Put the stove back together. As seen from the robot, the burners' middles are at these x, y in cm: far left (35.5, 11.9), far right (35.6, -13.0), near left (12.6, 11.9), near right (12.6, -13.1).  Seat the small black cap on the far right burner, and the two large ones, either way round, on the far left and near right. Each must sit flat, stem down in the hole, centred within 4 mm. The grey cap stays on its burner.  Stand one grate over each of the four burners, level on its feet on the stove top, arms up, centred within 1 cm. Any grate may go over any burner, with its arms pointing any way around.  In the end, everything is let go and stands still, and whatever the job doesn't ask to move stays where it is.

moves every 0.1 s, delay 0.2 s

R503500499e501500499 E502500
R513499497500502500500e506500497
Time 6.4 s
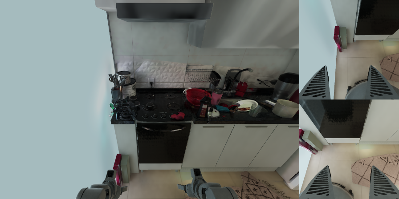C529 R564715349498588548600502502119e556608232 L450716346499588547600502500119e439608232 E500530

R528497493500505500500e512501495
R542494489500507501500e518501491
R552490486499508501500e524500489
R560485485500508500500e530499488
R566477485501508500500e534497485
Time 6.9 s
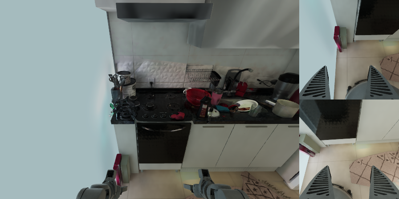C529 R578712347500587549600504492119e563608229 L450716346499588547600502500119e439608232 E500530

R569469486502508500500e538495483
R567459489503507499500e541492483
R562450492503505498500e543488483
R555442495504502498500e545485484
R545434499505499498500e545481485
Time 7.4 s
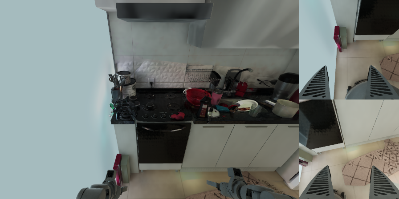C529 R611693343506584553597506478119e581605223 L450716346499589547600502500119e439608232 E500530

R532429501505497498500e545478486
R518427503505494498500e544475489
R504428504504491497500e542473491
R491430503503489497500e540471494
R479434501503487497500e536470497
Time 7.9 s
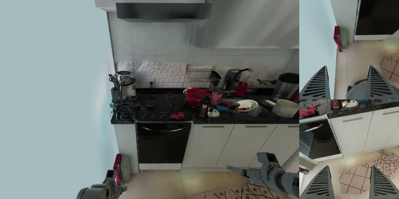C529 R625656346504578563599507485119e603594218 L450716346499588547600502500119e439608232 E500530

R470442498502486496500e532470498
R463451495500486496500e529471501
R460459492499486496500e526472504
R461467489499486497500e522475504
R464475487498487497500e517478504
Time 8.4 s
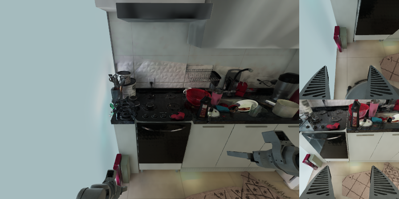C529 R609625346492575566600503508119e618581217 L450716346499588547600502500119e439608232 E500530

R468483487498489498500e514482505
R477489490498492498500e509487504
R485495493498495499500e506492503
R496499497e502497501
R500501498
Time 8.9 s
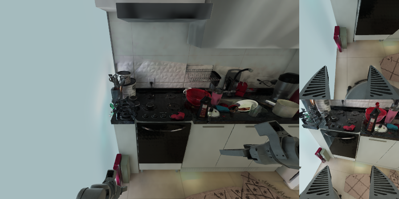C529 R595616342484576562597501524119e625573219 L450716346499588547600502500119e439608232 E500530

R500501498
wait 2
L511500496500503500500e500500498
L539502484498510500500e502500494
L570504466497518501500e503499489
L584504452496522500500e504498485
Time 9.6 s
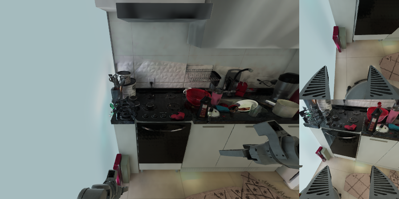C529 R595616341484577562597501524119e625572219 L458716344502589546600502494119e440608231 E500530

L575503448496520500500e504498485
L549501461497513500500e502498489
L518501481499505500500e500499494
L501501495
hold
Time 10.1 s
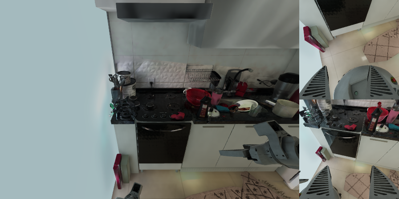C529 R595616341484577562597501524119e625572219 L489717326514591540594500467119e442607226 E500530

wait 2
B505498503
B510496508
B514495511
B518493513
B520492514
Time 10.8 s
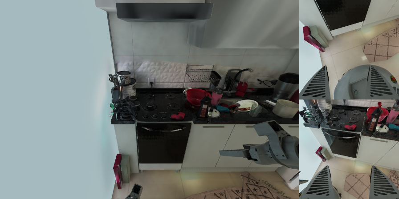C529 R595616342484577562597501525119e626572221 L488717326514591540594500467119e442607226 E500530

B521492514
B521492515
B521492514
B521492514
B521492514
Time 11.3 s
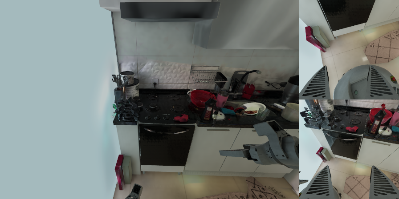C530 R597614342484577562597501525119e627570220 L490715326514591540594500467119e443605226 E500530

B521492514
B521492515
B521492515
B521492515
B521492514
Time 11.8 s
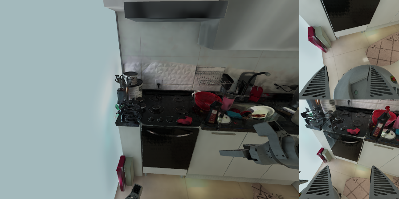C530 R592620341484577562597501525119e622576219 L485721325514591540594500467119e438611225 E500530

B521491514
B521491514
B521491514
B521492514
B521492514
